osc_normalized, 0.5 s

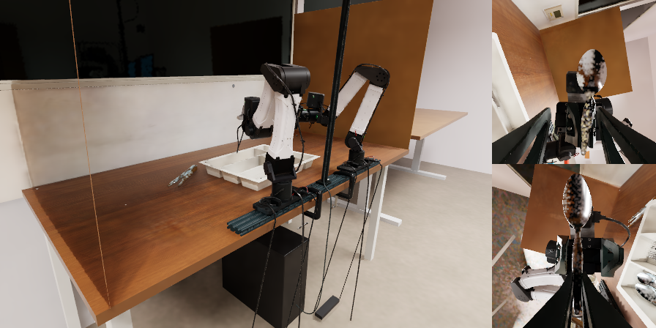R 235 -6 246, 26 96 8, 27 1 -96, 10. L 266 8 241, 29 -96 5, -23 -2 97, 54. Camera -530 913 428, 69 -66 -31, -69 -72 0

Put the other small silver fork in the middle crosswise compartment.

[0.006, -0.002, 0.003, 0.000, 0.000, 0.000, 1.00, -0.005, 0.013, -0.008, 0.000, 0.000, 0.000, -0.27]
